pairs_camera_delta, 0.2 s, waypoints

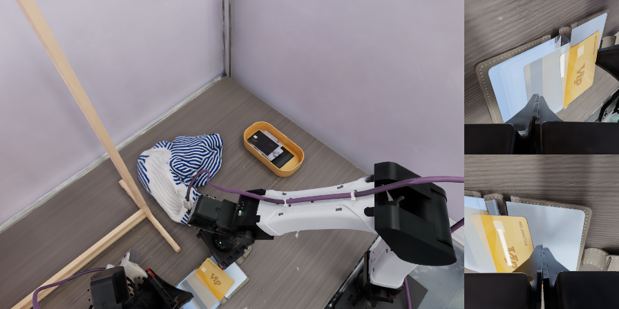R -26 258 704, -33 53 78, 72 -39 57, 0. L -103 314 664, 41 -4 91, 57 -77 -30, 0. Camera 759, 0 -54 -84

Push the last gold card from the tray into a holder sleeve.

R: position x=+2 y=-1 z=+1 rotation rx=+0.1 ry=+0.2 rz=-0.5 | L: position x=+0 y=+7 z=+3 rotation rx=-1.8 ry=-1.2 rz=+0.2 grip=+1
